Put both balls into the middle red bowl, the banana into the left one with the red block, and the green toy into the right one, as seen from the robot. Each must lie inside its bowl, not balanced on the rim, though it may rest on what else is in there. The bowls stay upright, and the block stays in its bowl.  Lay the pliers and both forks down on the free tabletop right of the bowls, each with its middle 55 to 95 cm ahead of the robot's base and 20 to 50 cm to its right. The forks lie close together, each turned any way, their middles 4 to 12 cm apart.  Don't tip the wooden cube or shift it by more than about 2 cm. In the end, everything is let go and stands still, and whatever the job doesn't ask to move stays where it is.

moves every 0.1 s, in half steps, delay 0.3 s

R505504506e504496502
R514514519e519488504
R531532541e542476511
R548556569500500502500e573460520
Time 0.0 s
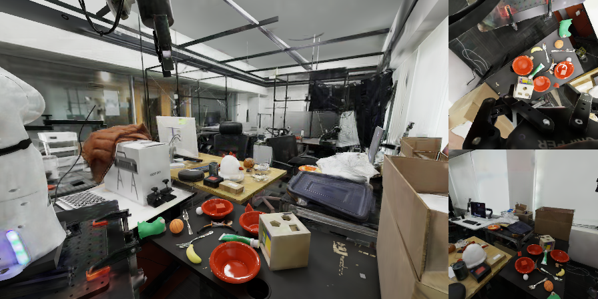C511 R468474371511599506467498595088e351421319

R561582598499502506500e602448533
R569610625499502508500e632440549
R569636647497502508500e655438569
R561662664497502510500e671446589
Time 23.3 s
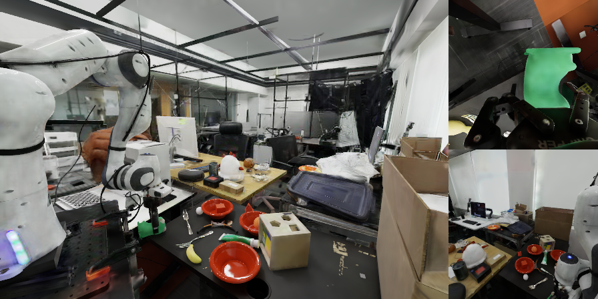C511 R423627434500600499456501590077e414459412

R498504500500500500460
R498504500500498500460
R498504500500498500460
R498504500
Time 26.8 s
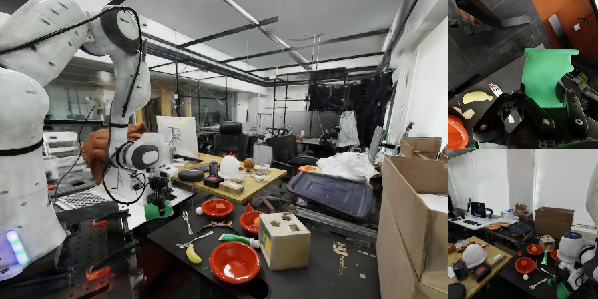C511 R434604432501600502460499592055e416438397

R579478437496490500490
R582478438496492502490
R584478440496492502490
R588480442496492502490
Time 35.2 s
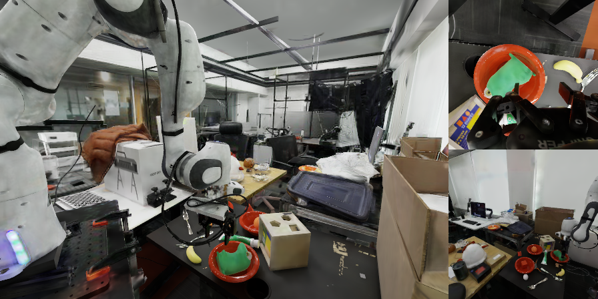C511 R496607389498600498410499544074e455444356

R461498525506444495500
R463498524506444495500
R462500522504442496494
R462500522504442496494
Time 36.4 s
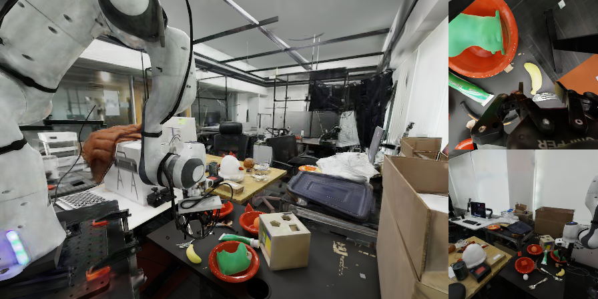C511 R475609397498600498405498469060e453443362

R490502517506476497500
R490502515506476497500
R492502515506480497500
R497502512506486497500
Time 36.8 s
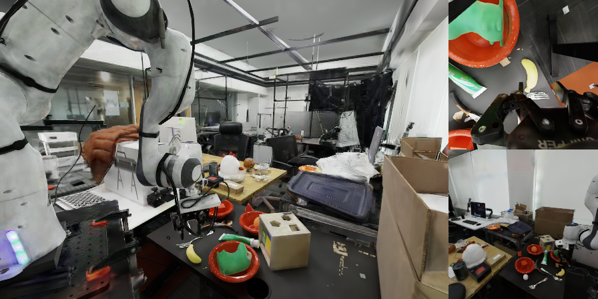C511 R472609398499600497410498457060e452443364

R503502512506490497500
R505500509506494497500
R507500509508496499500
R507500509508496499500
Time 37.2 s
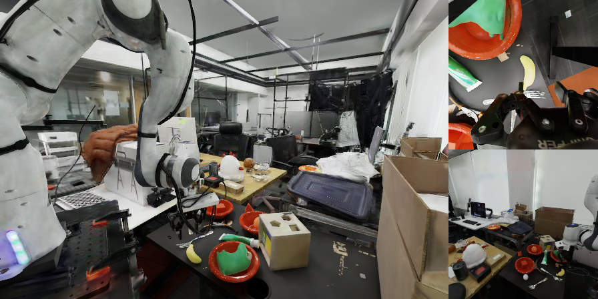C511 R470609398499600497413498450060e451443366

R505502507506496499500
R502502504
R500504504
R498504502
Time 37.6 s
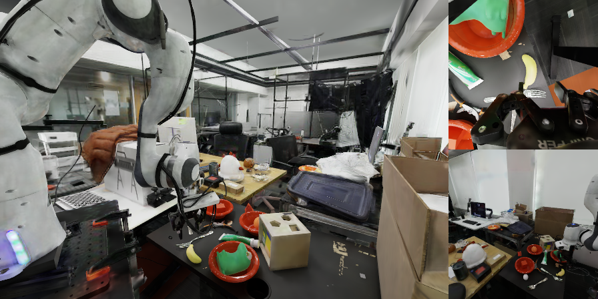C511 R471609399500600499414499449060e451443366

R498504502
R498506502
R498506502
R498504502
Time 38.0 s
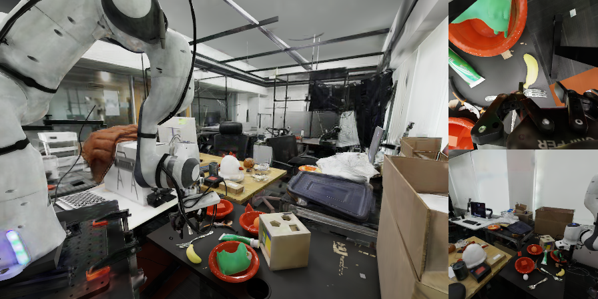C511 R471609399500600500415500448060e451443366

hold
hold
R504500502
R504500502
R506524501
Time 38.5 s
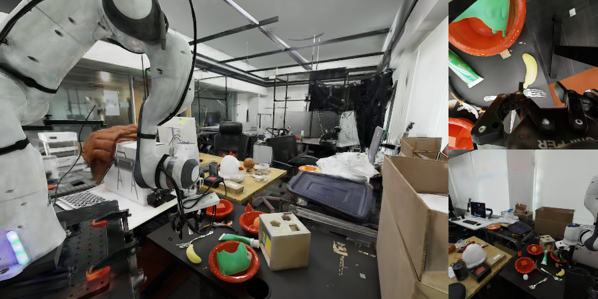C511 R470609399500600500415500448060e452444367

R510546497500498500500
R510570497
R510584497
R508574499
R506568503
R507556505
R507548505
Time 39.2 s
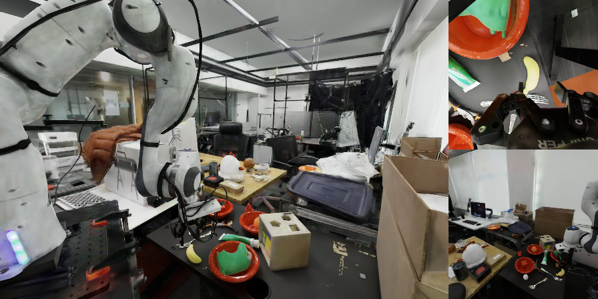C511 R471617398499600500416500446060e454450370

R506536503
R506530503
R506526503
R506524503
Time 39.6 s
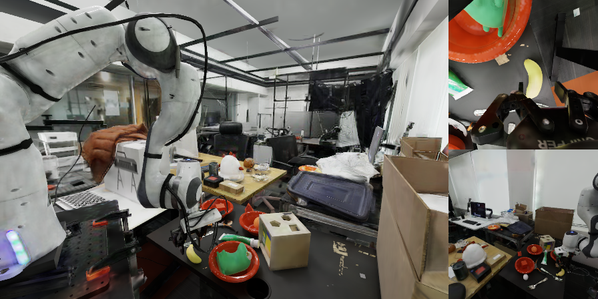C511 R471625398499600500416499445060e456458375

R504524502
R504518502
R502518502
R504516502
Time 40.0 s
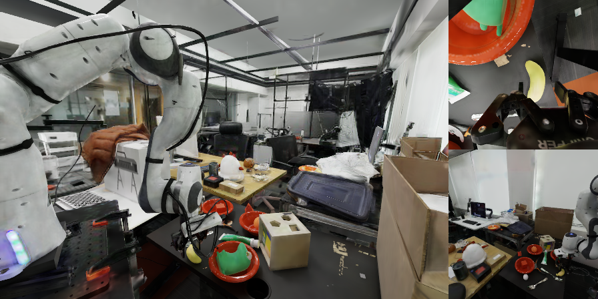C511 R472628399499600500417499445060e457462377

R504512502
R504510502
R502506502
R502504502
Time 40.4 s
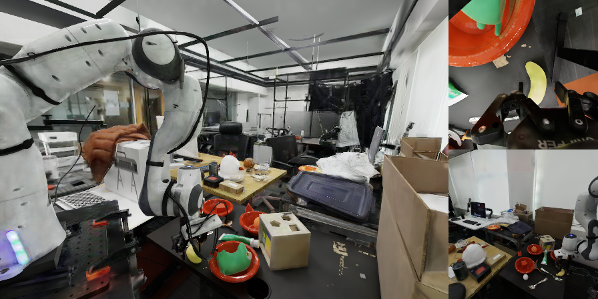C511 R472631399499600500417499445060e457464378

R502502502500504498460
R502502502500504498460
R502502502498504498460
R500502502498502500460
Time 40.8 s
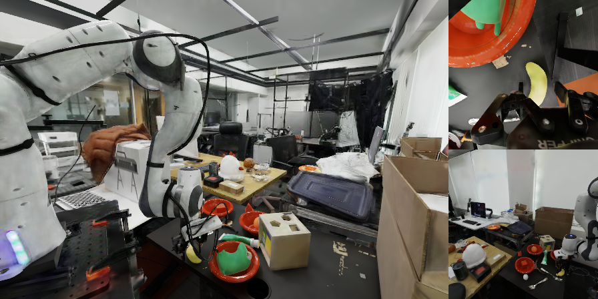C511 R472631399499600501417500445059e457465379

R500502500500502500462
R502500498500500500470
R502502498500500500473
R502502498500500500473
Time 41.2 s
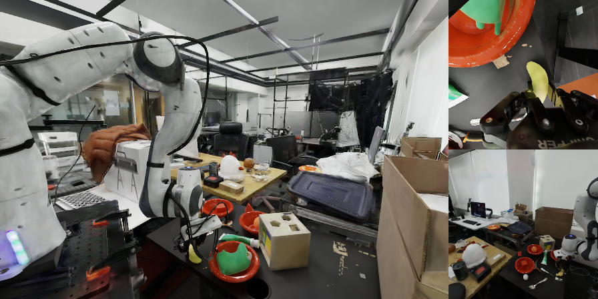C511 R472631399500600500416500446029e456465380

R500502498500500500473
R500502498
R500502498
R500502498
R500500498
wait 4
R500482498
R500464498
R500436502
R500408504
R500386514
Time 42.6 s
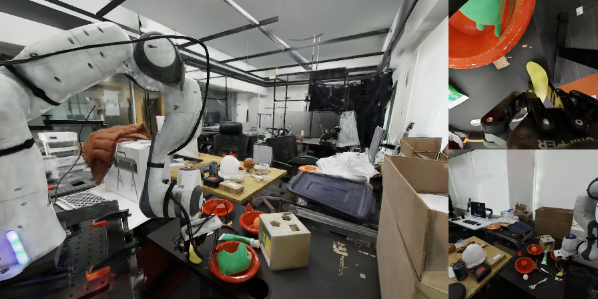C511 R472631399500600500416500446027e456465380

R500374522
R502380538496500500490
R503392548
R503418562
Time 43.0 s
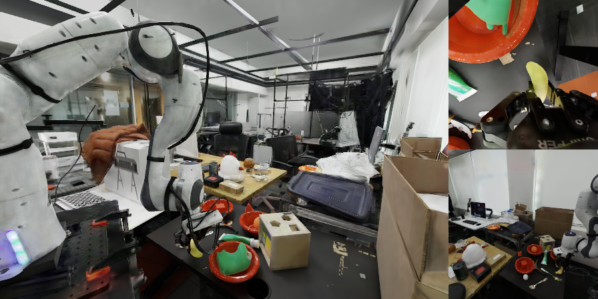C511 R473625402500600502415501448027e456459375

R500440570496500502490
R501462576
R507474584
R514482587496500502490
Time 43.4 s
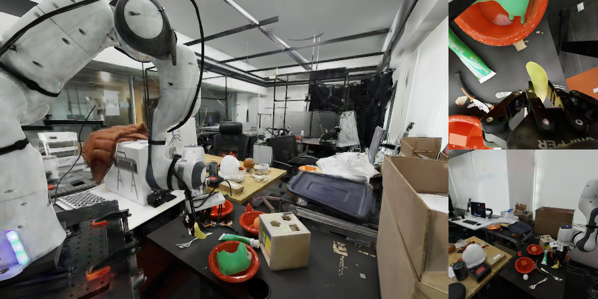C511 R476613411501600502414502449027e455450368

R518488591
R517496593
R515500595498500504490
R513502597
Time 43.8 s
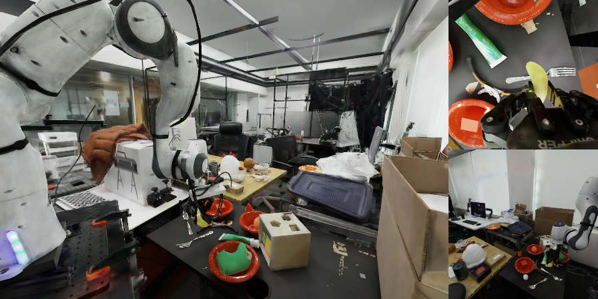C511 R477609422501600501413502451027e454449369

R513504599496500504490
R515504601
R515504601496500504490
R514504603
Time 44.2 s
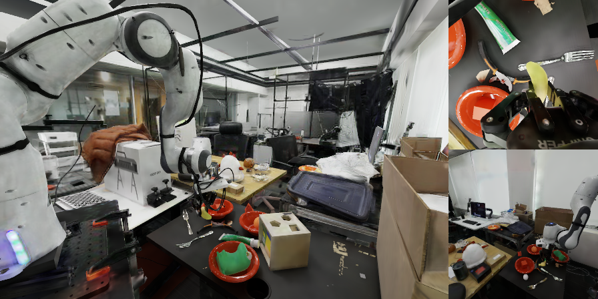C511 R480609437502600501412502453027e454453373

R513504597
R508502574
R507502566498498504490
R505502558
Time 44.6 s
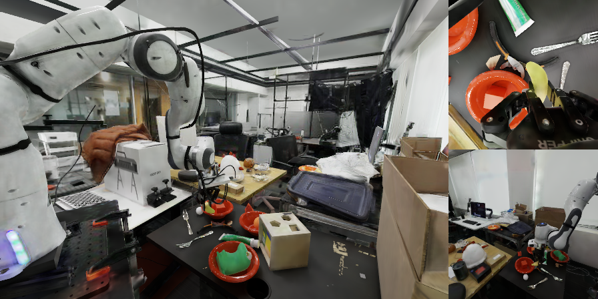C511 R483610451502600501411502455027e454459379

R504500554
R502496550499498506490
R498494536499498506490
R496492533499498506490
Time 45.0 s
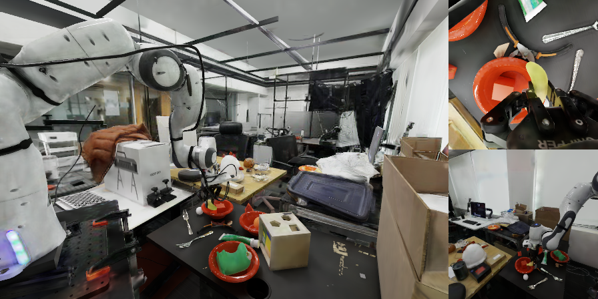C511 R485612459503600501410503456027e454464383

R495492527499496506490
R495492527497496506490
R493492529497496506490
R493490529499496506490
